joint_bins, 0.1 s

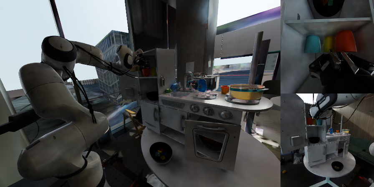R joints -81 -32 83 -109 18 167 16, 729 132 691, 88 -18 -44, 21 98 2, 25. Camera -75 -370 681, 75 61 -24, 60 -79 -11

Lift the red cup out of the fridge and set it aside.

126 128 130 128 128 129 128 76
